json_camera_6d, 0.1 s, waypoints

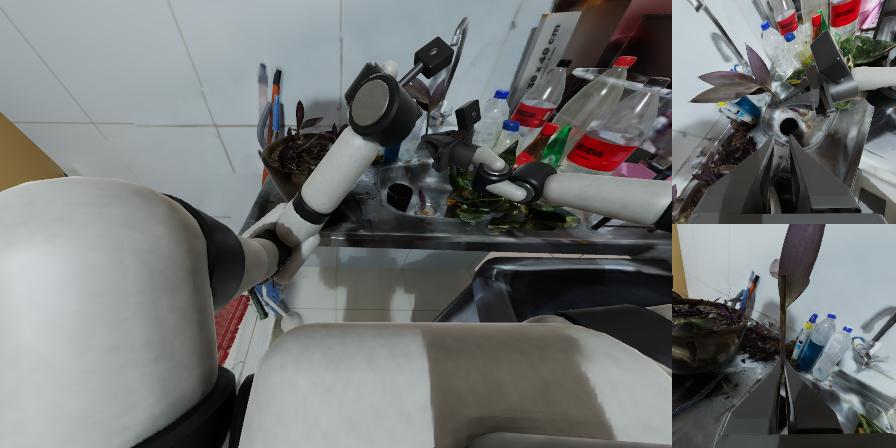R 235 -222 523, -56 -59 58, 80 -57 19, 4. L 153 -216 428, 64 -7 77, 46 84 -30, 18. Base. Camera 421, 1 -70 -71
{"right": {"position": [0.235, -0.222, 0.523], "rotation": [-0.220, -0.570, -0.792, 0.801, -0.569, 0.187], "gripper": 0.004}, "left": {"position": [0.153, -0.216, 0.428], "rotation": [0.620, -0.545, -0.565, 0.460, 0.835, -0.301], "gripper": 0.018}, "base": [0.000, 0.000, 0.000]}

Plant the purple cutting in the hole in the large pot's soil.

{"right": {"position": [0.217, -0.222, 0.521], "rotation": [-0.032, -0.688, -0.725, 0.831, -0.422, 0.363], "gripper": 0.005}, "left": {"position": [0.160, -0.239, 0.439], "rotation": [0.486, -0.718, -0.497, 0.539, 0.695, -0.476], "gripper": 0.020}, "base": [0.000, 0.000, 0.001]}
